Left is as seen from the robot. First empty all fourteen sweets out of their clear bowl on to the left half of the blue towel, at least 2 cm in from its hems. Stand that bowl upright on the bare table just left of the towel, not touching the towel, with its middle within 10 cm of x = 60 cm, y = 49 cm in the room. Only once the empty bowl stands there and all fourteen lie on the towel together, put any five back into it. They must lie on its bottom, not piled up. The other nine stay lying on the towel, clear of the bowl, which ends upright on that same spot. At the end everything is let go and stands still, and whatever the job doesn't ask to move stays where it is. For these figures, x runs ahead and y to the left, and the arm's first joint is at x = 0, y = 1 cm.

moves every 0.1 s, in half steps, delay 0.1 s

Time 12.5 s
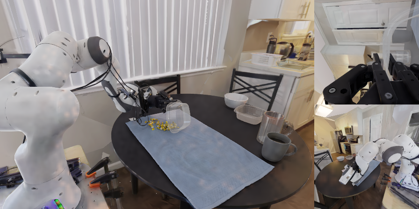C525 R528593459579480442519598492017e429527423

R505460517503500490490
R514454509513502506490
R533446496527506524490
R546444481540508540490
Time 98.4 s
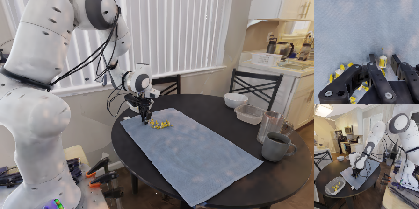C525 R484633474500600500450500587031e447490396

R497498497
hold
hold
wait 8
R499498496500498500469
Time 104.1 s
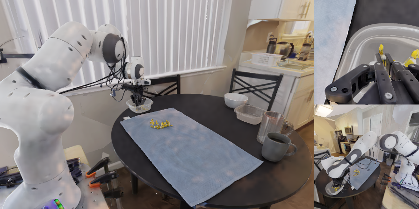C525 R469632519499600493423503564011e445517417

R498498494
R498498494
R498498494
R498498494
R498498494
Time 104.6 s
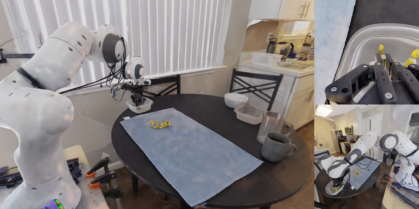C525 R469632519499600493424504564011e445517417

R498498494
R498498494
R498498494
R498498494
R498496494
R499496496
R499496498
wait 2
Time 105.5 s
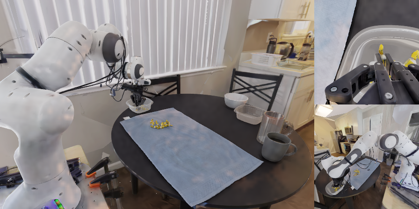C525 R469631518499600493424504564011e445517416

R499500498500500500520
R500500500501500502520
R501474502501500502519
R500446504501500502510
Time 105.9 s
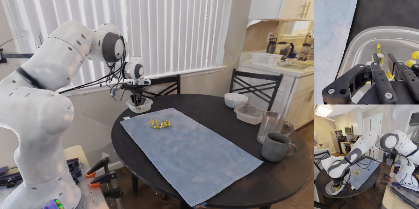C525 R469631518499600493424504564025e444516416

R507408512503506501500
R513378516503512501500
R526368528504528500500
R541372542507542501500
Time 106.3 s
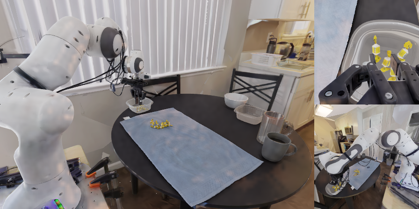C525 R471619520501600495426504567031e444512414

R542398546507542501500
R538426545508540503500
R522464534504526505500
R508488525502516506500
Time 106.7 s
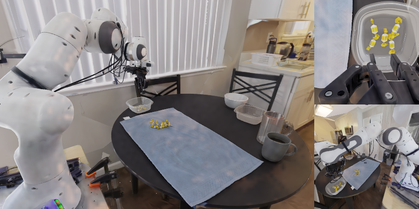C525 R477602525503600500440502580031e444509413

R499504520500506506500
R496512517499504507500
R496514517499502507500
R494512517500502506500
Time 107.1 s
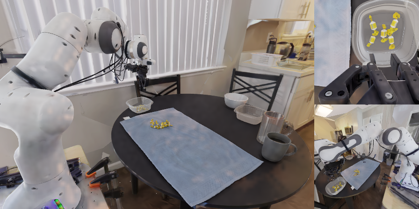C525 R478600525502600500444502583031e444509413

R497508520
R502496521
R505486517
R503480514
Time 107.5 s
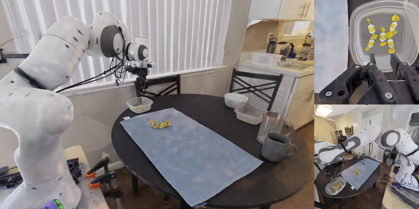C525 R477604526499600499445501584031e445512414

R503482507
R501490502
hold
R500502496
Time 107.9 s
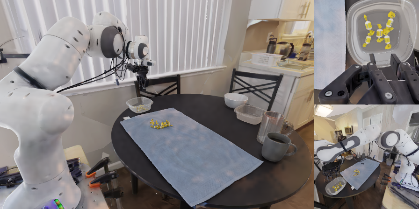C525 R478601528500600500445500584031e445513415

R500502496
R500502496
R500502496
R499502496
R499502496
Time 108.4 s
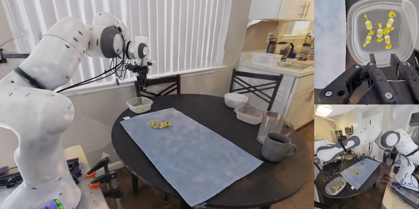C525 R478601528500600500445500583031e444513415

R499502496
R499502496
hold
hold
hold
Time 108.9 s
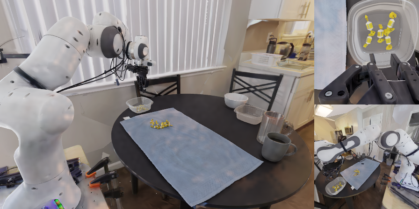C525 R478602528500600500444500583031e444513415

hold
hold
hold
hold
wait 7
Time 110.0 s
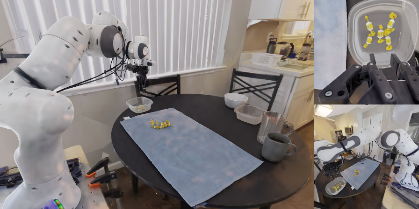C525 R478602527500600500444500583031e444512414

hold
hold
hold
hold
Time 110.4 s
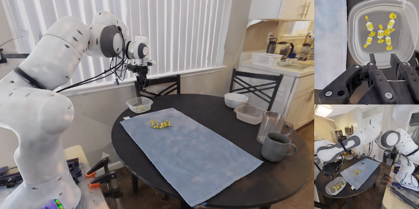C525 R478601527500600500444500583031e444512414

done
